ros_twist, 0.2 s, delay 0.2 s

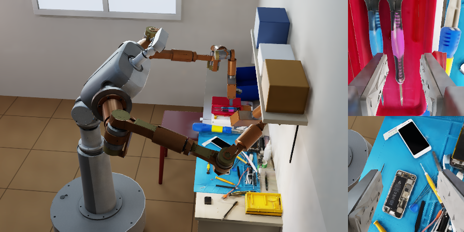R 752 -65 233, -32 51 -79, 93 32 -17, 36. L 721 266 158, 6 -1 -100, -1 -100 1, 21. Base. Camera 604 -1597 1325, -8 82 -56, 99 10 0

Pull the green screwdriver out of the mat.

right_twist: {linear: {x: 0.194, y: -0.237, z: -0.111}, angular: {x: -1.08, y: -0.85, z: -0.25}}
right_gripper: {position: 0.036}
left_twist: {linear: {x: 0.000, y: 0.000, z: 0.000}, angular: {x: 0.00, y: 0.00, z: 0.00}}
left_gripper: {position: 0.021}
cmd_vel: {linear: {x: 0.000, y: 0.000}, angular: {z: 0.00}}
